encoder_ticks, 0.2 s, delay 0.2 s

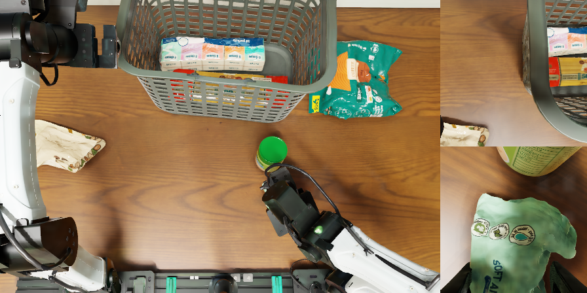R joints 43 64 18 -21 17 14, 187 -143 29, 48 4 -88, 41 -90 18, 51. L joints 4 100 113 -73 14 7, 414 246 322, 54 -18 -83, -14 -98 12, 107. Camera 19 32 902, 33 -3 -94, -1 -100 3
2540,2772,2248,1812,2243,2204,51,2093,3180,3337,1223,2210,2130,107

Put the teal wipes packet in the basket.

2538,2698,2340,1648,2238,2200,11,2160,3109,3273,1221,2282,1983,108
